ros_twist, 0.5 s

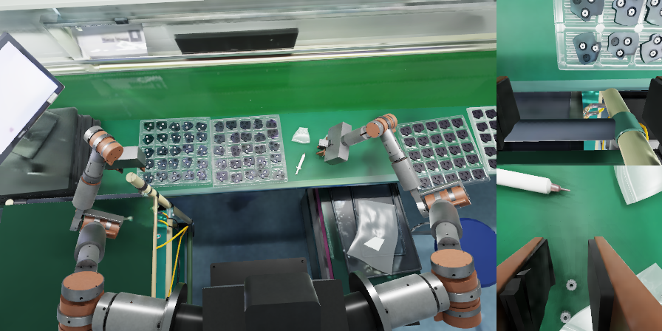R 533 -275 41, 12 42 -90, 96 -26 1, 19. L 462 450 155, 0 -2 -100, 0 -100 2, 72. Camera 54 42 1263, 33 -1 -94, -6 -100 -1

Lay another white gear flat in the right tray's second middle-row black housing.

right_twist: {linear: {x: -0.002, y: -0.002, z: -0.023}, angular: {x: 0.00, y: 0.00, z: 0.00}}
right_gripper: {position: 0.018}
left_twist: {linear: {x: 0.000, y: 0.000, z: 0.000}, angular: {x: 0.00, y: 0.00, z: 0.00}}
left_gripper: {position: 0.072}
